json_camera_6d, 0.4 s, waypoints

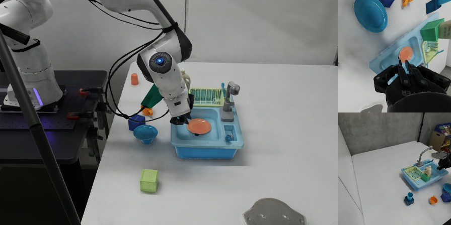R 67 25 1163, 26 49 83, 51 -80 32, 19. Camera 846, 0 -81 -59
{"arm": {"position": [0.067, 0.025, 1.163], "rotation": [-0.822, -0.336, 0.461, 0.505, -0.803, 0.316], "gripper": 0.019}}

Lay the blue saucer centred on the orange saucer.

{"arm": {"position": [-0.014, 0.013, 1.130], "rotation": [-0.877, -0.292, 0.382, 0.399, -0.885, 0.239], "gripper": 0.027}}
